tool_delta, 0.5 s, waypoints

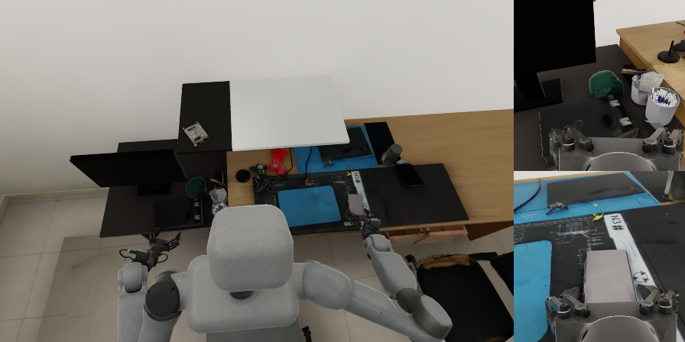R 506 1322 500, 3 63 78, 100 0 -5, 88. L -395 1199 353, 18 58 79, 98 0 -22, 89. Camera 1328, -1 88 48, 100 1 0

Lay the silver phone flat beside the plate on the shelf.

R498499505500500500501
